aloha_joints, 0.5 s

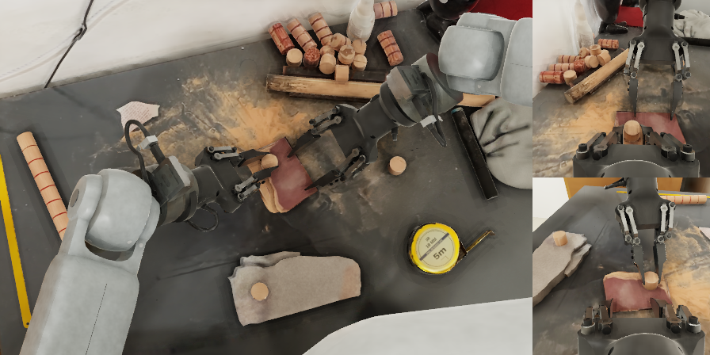R joints 12 50 -97 73 48 26 -44, 370 -52 14, -26 72 -64, 94 34 0, 55. L joints 66 -72 -12 -98 19 24 51, 385 -4 22, 33 -69 -64, -90 -43 1, 24. Camera 111 31 1076, 23 -3 -97, -12 -99 0
[1.161, -1.260, -0.206, -1.714, 0.324, 0.421, 0.887, 0.26, 0.202, 0.875, -1.701, 1.270, 0.836, 0.448, -0.762, 0.62]

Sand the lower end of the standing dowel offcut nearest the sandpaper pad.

[1.156, -1.253, -0.193, -1.698, 0.311, 0.408, 0.868, 0.12, 0.186, 0.883, -1.702, 1.253, 0.836, 0.458, -0.759, 0.63]
